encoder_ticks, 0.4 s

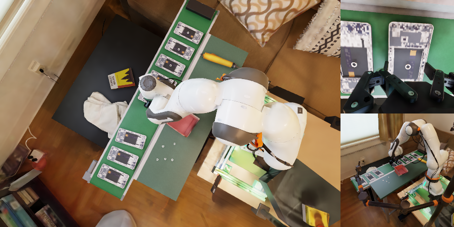R joints 13 36 -2 -121 8 158 -2, 559 99 269, 0 3 -100, -9 100 3, 80. Camera 374 217 1407, 5 -8 -100, -85 -52 0
2193,2462,2023,667,2135,3849,2028,80

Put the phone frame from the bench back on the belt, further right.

2216,2487,2006,688,2125,3854,2054,39
